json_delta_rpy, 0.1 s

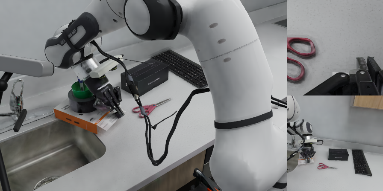R 502 13 49, -61 -25 -75, -38 93 0, 3. Camera -166 416 645, 66 -50 -56, -61 -80 0

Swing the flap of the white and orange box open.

{"arm": {"grip": 0.00}}
